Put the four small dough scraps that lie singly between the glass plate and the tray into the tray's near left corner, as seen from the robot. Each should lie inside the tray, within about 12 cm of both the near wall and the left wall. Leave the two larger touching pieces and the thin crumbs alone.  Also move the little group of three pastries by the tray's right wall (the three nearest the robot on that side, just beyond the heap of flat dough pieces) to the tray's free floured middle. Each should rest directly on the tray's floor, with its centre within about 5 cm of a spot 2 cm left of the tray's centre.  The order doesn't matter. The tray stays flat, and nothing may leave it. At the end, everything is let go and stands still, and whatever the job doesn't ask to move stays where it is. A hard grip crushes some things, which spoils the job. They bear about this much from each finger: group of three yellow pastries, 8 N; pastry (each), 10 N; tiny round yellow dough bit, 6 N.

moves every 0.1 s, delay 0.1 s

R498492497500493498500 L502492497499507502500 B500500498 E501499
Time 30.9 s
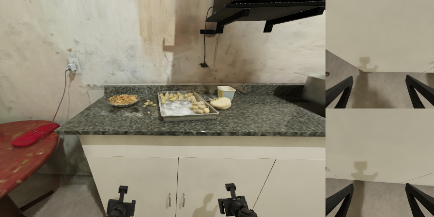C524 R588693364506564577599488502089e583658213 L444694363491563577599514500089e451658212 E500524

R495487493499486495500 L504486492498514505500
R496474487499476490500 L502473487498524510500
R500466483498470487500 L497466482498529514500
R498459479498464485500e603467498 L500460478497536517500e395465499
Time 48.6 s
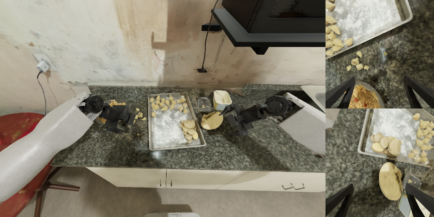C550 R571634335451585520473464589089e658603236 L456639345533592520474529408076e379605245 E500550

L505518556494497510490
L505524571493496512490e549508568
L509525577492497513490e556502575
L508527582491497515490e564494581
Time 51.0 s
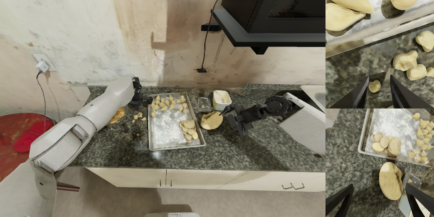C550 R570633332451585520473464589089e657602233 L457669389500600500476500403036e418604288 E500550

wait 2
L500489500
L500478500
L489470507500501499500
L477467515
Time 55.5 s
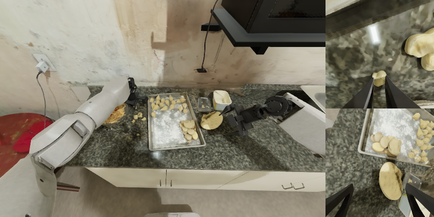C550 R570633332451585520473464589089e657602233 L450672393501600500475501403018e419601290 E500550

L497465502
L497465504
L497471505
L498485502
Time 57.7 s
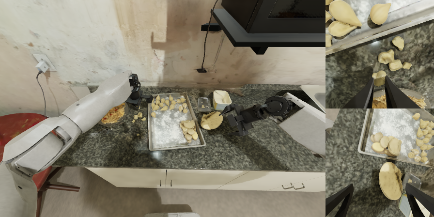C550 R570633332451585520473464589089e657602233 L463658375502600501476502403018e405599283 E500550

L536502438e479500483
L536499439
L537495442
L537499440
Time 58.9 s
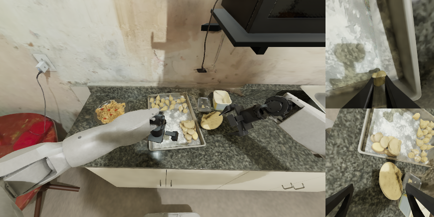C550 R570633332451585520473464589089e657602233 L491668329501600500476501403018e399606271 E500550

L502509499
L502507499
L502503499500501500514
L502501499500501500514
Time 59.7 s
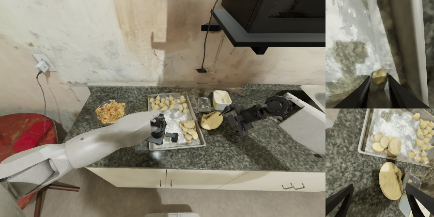C550 R570633332451585520473464589089e657602233 L492671329501600500475501403030e400608271 E500550

hold
hold
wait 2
L500489500
L500478500
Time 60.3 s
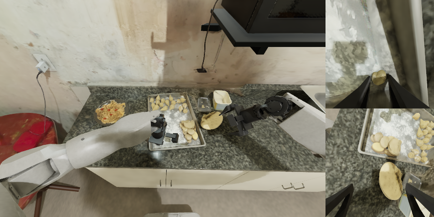C550 R570633332451585520473464589089e657602233 L492671328501600500475500403030e399607271 E500550

L493463511500500498509
L487452523500501495509
L473465544499501491506
L464485556497501489500
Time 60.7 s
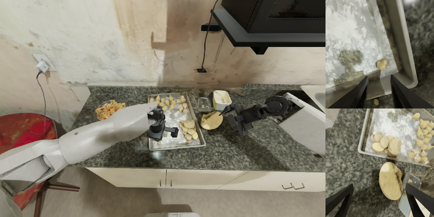C550 R570633332451585520473464589089e657602233 L491659333507600498471500404038e398604273 E500550

L459501559496501488500
L460505554494501488500
L465503551495501488500
L469501551496501489500e510492515
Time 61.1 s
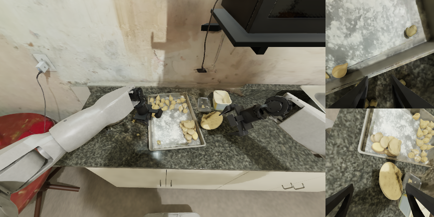C550 R570633332451585520473464589089e657602233 L473659357525596492469500405038e397601274 E500550

L482508535498501492500e511495514
L491513524500501495500
L498516509
L502517501
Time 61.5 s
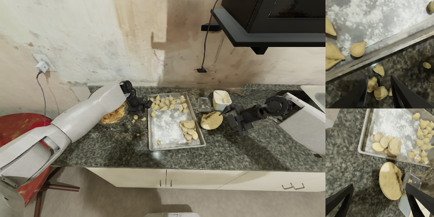C550 R570633332451585520473464589089e657602233 L468662368532594491467502406038e400601277 E500550

L502513498
L502509499
L500505500
L500503500
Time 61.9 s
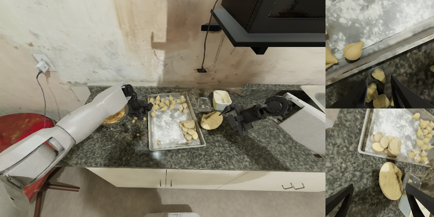C550 R570633332451585520473464589089e657602233 L469667368533594490467501406038e402603277 E500550

hold
hold
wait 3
L500504501
L500509501
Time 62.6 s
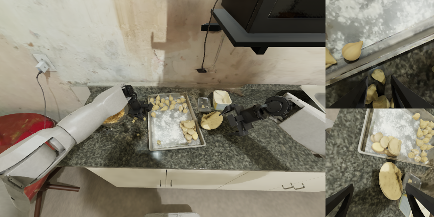C550 R570633332451585520473464589089e657602233 L469668368533594490467501406038e402603277 E500550

L501511501
L501510500
L501506500
L501504500
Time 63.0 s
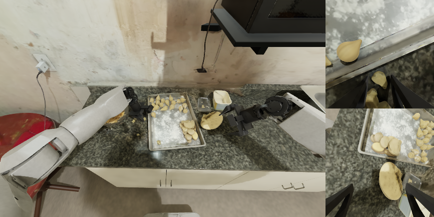C550 R570633332451585520473464589089e657602233 L469672368533594490467501406038e404604278 E500550

L500502500500499500495
L500501500499500501495
L500500500499500500490
L500498500500500500490
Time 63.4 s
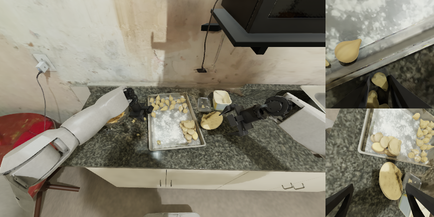C550 R570633332451585520473464589089e657602233 L469673369533594490467501406031e404605278 E500550

L500499499500500500490
L500499500500500500491
L500499500500500500494
hold
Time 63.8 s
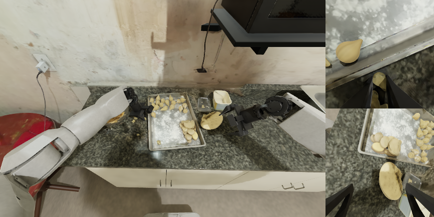C550 R570633332451585520473464589089e657602233 L469673369533594490467501406021e404605278 E500550

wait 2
L500492500500500500506
L500486500
L500474500
L498465502
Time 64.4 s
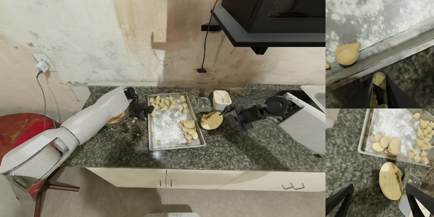C550 R570633332451585520473464589089e657602233 L469671367533594488466500406021e404604278 E500550

L498466504
L498472506
L499485502
L499494500
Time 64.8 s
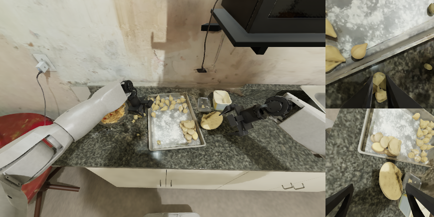C550 R570633332451585520473464589089e657602233 L469660369533594490467501406021e401601278 E500550

L499497500
L499498500
L499498501
L499498501
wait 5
L507498492
L514498484
L528499469
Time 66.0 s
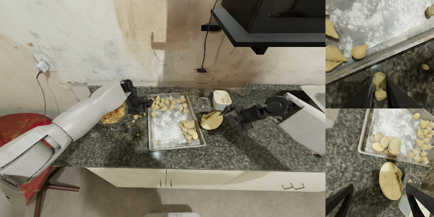C550 R570633332451585520473464589089e657602233 L470659367533594490467501406021e400601278 E500550

L537500459
L542501450
L543501449
L542501450
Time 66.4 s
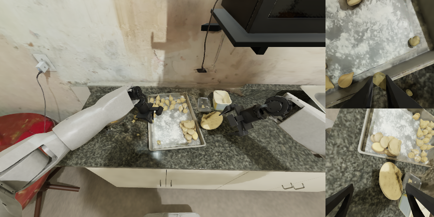C550 R570633332451585520473464589089e657602233 L485658352533594490468501405021e398603273 E500550

L543500450
L538505456
L534511462
L522519477
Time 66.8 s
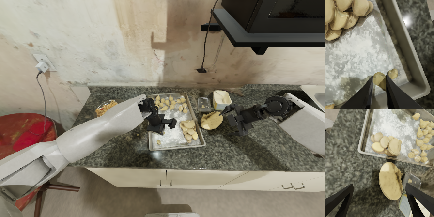C550 R570633332451585520473464589089e657602233 L499659334533594490468501405021e398607270 E500550

L512524487
L505521496
L502518499
L502512500
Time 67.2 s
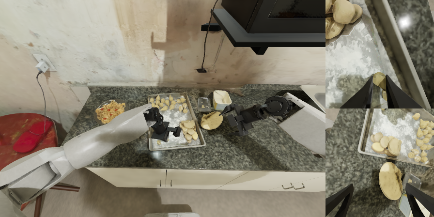C550 R570633332451585520473464589089e657602233 L503667330533594489467501405021e400612268 E500550

L503509500
L502506500
L502505500
L502503499500500500514
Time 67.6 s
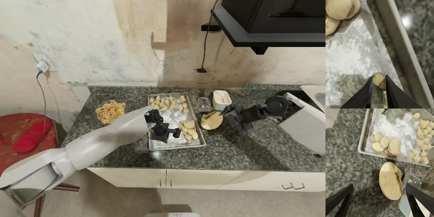C550 R570633332451585520473464589089e657602233 L503671330533594489467501405021e401613267 E500550

L503501499500500500514
L503501499500501500510
L503500500
L502500500
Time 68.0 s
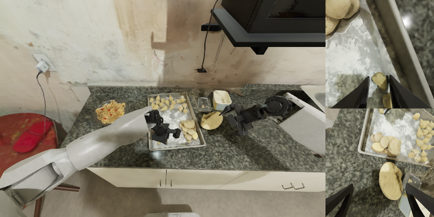C550 R570633332451585520473464589089e657602233 L503671330533594489467500406033e401613267 E500550

hold
hold
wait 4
L500488500
L500477500
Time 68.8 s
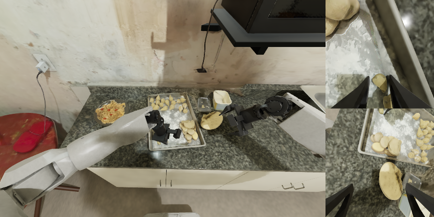C550 R570633332451585520473464589089e657602233 L504671329533594489467500406033e401612268 E500550

L491464507502504501500
L481455515504509502500
L460468530507519505500
L446484541510527507500
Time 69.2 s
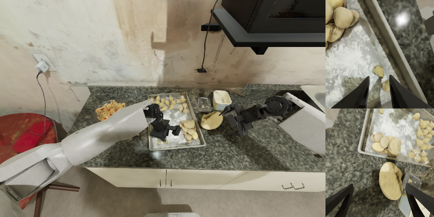C550 R570633332451585520473464589089e657602233 L500660331530594487456502410033e399607271 E500550

L438496545510530508500
L437498542509529508500
L439497542509529508500
L440496542509530508500
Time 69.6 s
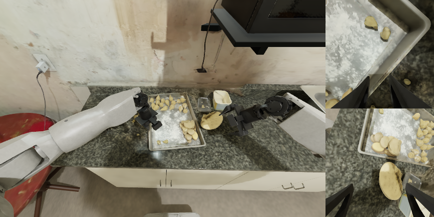C550 R570633332451585520473464589089e657602233 L479659346515598490422506438033e394597274 E500550

L442495541509529507500
L444496539508528507500
L458507527506519505500
L472516518504510503500
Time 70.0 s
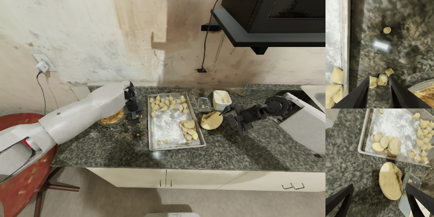C550 R570633332451585520473464589089e657602233 L458659361503600499403502475033e392592276 E500550

L489520506501504501500e501498501
L496522498e502499502
L501513499
L502505504
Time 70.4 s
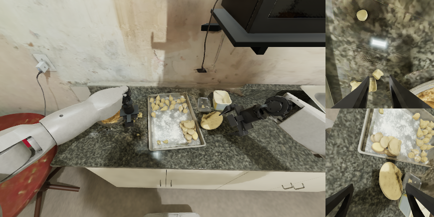C550 R570633332451585520473464589089e657602233 L452668363500600499402500482033e391591276 E500550

L502503503
L500503501
hold
Le499494502
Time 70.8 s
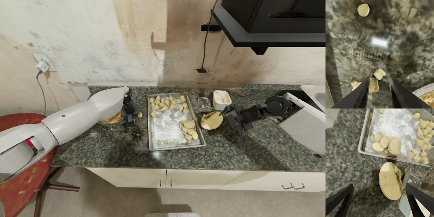C550 R570633332451585520473464589089e657602233 L452669364500600500402500482033e392592276 E500550

Le499494503
L500497502
L500496502
hold
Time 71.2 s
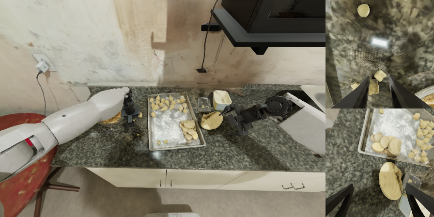C550 R570633332451585520473464589089e657602233 L453669364501600501402501482033e392591276 E500550

hold
hold
L500503500
L499508500
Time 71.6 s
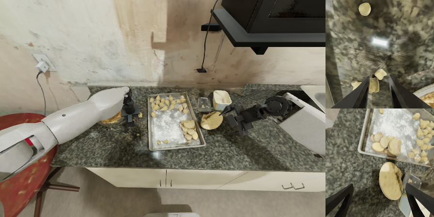C550 R570633332451585520473464589089e657602233 L453669364501600501402501482033e392591276 E500550

L498509499
L499509499
L501508498
L501507498e500494504
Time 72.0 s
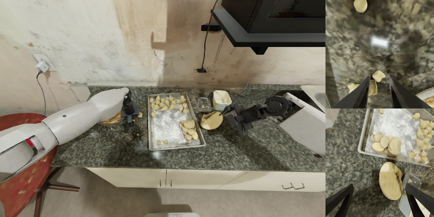C550 R570633332451585520473464589089e657602233 L452672365501600501402501481033e392591277 E500550

L501504498500501500495e500493504
L499499501500500501495
L499499501500500500490
L500500500500500500490
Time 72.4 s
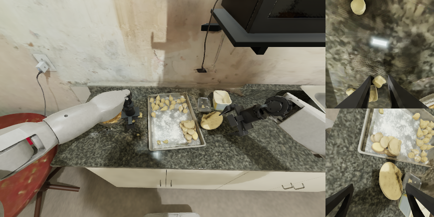C550 R570633332451585520473464589089e657602233 L452673364500600500402501482027e392590277 E500550

L500500500500500500490
L500500500500500500493
L500500500500500500495
L500499500500500500495
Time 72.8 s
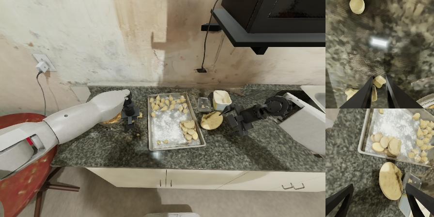C550 R570633332451585520473464589089e657602233 L452673364500600500402500482021e392589277 E500550

L500493500500500500505
L500487500
L500474500
L500463502
L498465503
L497473504
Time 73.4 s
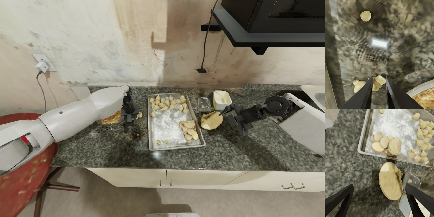C550 R570633332451585520473464589089e657602233 L453665363501600500402500482021e391587277 E500550

L498487501e496488502
L499496499e498491501
hold
L500496501
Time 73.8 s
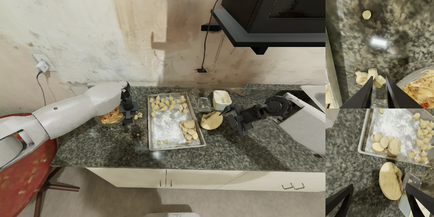C550 R570633332451585520473464589089e657602233 L452661364500600500402500482021e389584278 E500550

L499497500
L499497500
L499498500
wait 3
L510499494
L519498487
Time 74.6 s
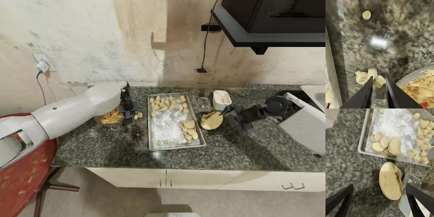C550 R570633332451585520473464589089e657602233 L452660364500600500402500481021e389583278 E500550

L538499474
L550499465
L561500459
L564502457
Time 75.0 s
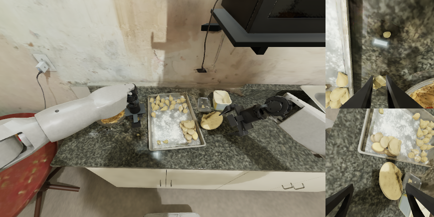C550 R570633332451585520473464589089e657602233 L465658355500600502402500479021e390585278 E500550

L560505459
L555507462
L538517473
L523526483
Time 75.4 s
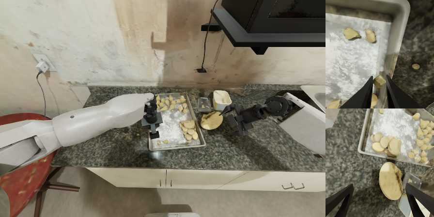C550 R570633332451585520473464589089e657602233 L487659341501600501402501480021e396589281 E500550

L508527493
L500524496
L500516499
L501512499
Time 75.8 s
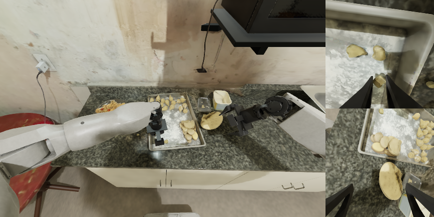C550 R570633332451585520473464589089e657602233 L490668338501600500402501481021e399593281 E500550

L502509499
L501508499
L501506498499501500514
L501503498500501500509
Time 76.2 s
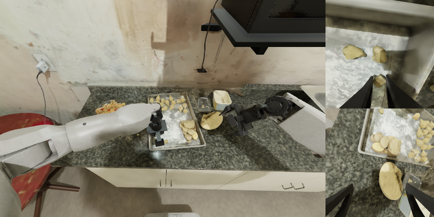C550 R570633332451585520473464589089e657602233 L490671339501600501402501481023e400594281 E500550

L501501498500501500505
L501501499
L501502498
L501501498
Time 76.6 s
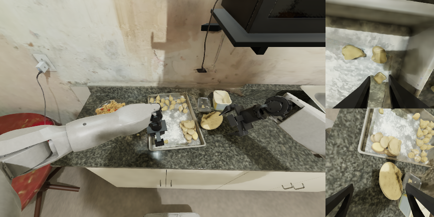C550 R570633332451585520473464589089e657602233 L490671339501600501402501481030e400595281 E500550

hold
hold
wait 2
L500490500
L500480500
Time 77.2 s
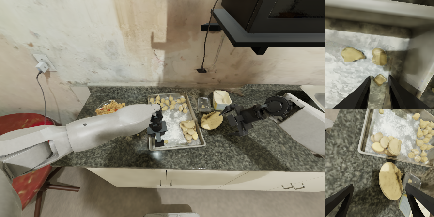C550 R570633332451585520473464589089e657602233 L490671338501600500402501482030e399594281 E500550

L490465501500496500506
L480453506500492500506
L455466511501482501505
L437485512501474501500
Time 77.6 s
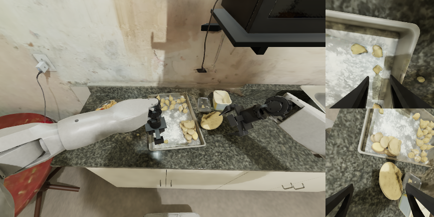C550 R570633332451585520473464589089e657602233 L488659338502600500403501476035e395591280 E500550

L432502506499473501500
L437508501498475501500
L460514501499484501495
L478518502500492500495
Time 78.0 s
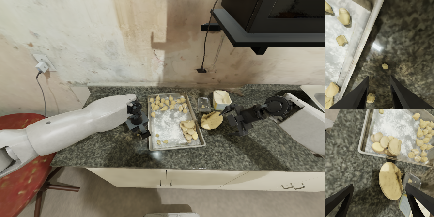C550 R570633332451585520473464589089e657602233 L464660340500600500416500445035e384587271 E500550

L493518501500498500492
L497516499500499500495
L499512500
L500509500
